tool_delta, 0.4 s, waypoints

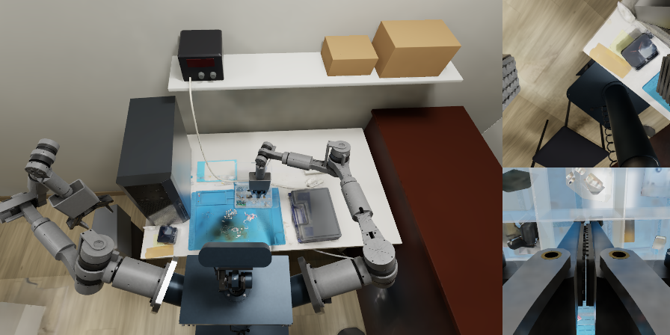R 56 1219 568, 1 100 0, 100 -1 -1, 0. L -525 918 335, 3 100 -4, 73 0 68, 81. Camera 1243, 1 86 51, 100 -2 0

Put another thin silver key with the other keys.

R500499500500500500514 L500500500500500500500
